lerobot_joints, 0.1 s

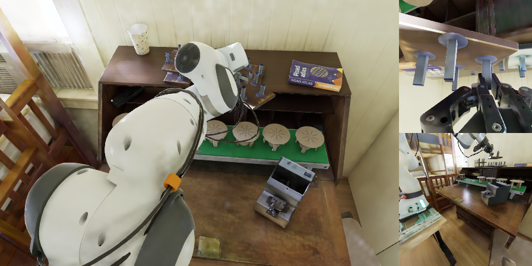R joints -53 11 26 -108 -43 163 45, 683 -354 379, 59 -48 -66, 61 79 -3, 14. Camera -18 -202 947, 64 -1 -77, -6 -100 -4
{"j1.pos": -53.3, "j2.pos": 11.1, "j3.pos": 26.5, "j4.pos": -107.5, "j5.pos": -42.9, "j6.pos": 162.5, "j7.pos": 44.7, "grip.pos": 15}

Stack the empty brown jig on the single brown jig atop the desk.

{"j1.pos": -53.3, "j2.pos": 22.7, "j3.pos": 29.5, "j4.pos": -93.8, "j5.pos": -39.0, "j6.pos": 162.6, "j7.pos": 33.5, "grip.pos": 0}
